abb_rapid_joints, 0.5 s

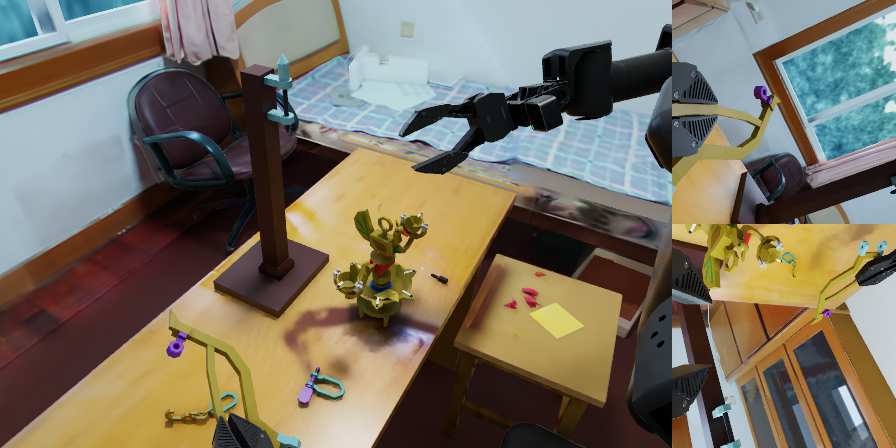R joints -80 -90 81 -141 -20 8 15, 450 -102 345, 62 72 -32, 49 -4 87, 58. L joints -38 97 -90 -101 44 -51 19, 442 391 182, 94 -34 -7, -35 -86 -39, 10. Camera 149 592 760, 43 -66 -61, -84 -55 0
T_ROB_R: MoveAbsJ [-80.4,-90.4,81.0,-141.4,-20.2,7.6,15.2], vmax, fine, tool0;
T_ROB_R: g_MoveTo 58.3;
T_ROB_L: MoveAbsJ [-38.2,96.9,-89.7,-101.3,43.7,-50.7,18.6], vmax, fine, tool0;
T_ROB_L: g_MoveTo 10.2;

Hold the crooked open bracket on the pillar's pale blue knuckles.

T_ROB_R: MoveAbsJ [-80.7,-88.9,81.4,-144.9,-8.1,9.7,14.5], vmax, fine, tool0;
T_ROB_L: MoveAbsJ [-40.8,97.0,-86.7,-109.2,31.4,-44.2,27.7], vmax, fine, tool0;
T_ROB_L: g_MoveTo 0.0;
